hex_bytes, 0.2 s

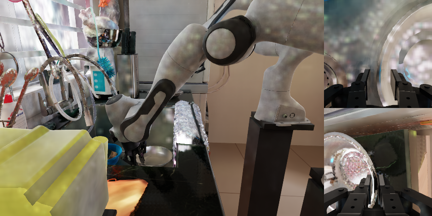R 174 184 1306, -46 88 9, 87 47 -17, 8. L -103 506 827, 22 94 24, 64 -33 69, 27. Camera 296, 0 29 96, 100 0 0

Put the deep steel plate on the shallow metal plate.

800800800800800800FFF8047FF80A8048037F4FEF
